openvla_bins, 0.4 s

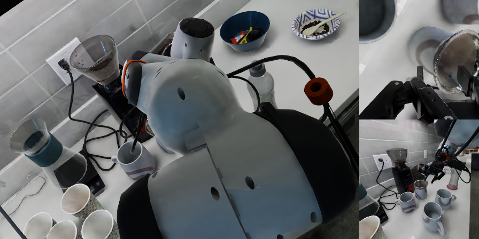R -8 -8 962, -12 51 85, -97 -26 1, 50. Camera 846, -31 -59 -75

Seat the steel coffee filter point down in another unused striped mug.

126 137 143 128 128 128 145
